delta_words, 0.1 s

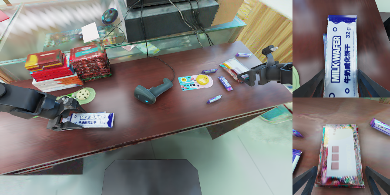R 453 453 394, -32 71 63, 89 0 45, 85. L -244 460 176, 57 82 1, 3 0 -100, 56. Base. Camera 483, 0 86 51, 100 0 0

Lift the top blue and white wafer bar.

R open 1 L up 1 away 1 close 5 B500500500
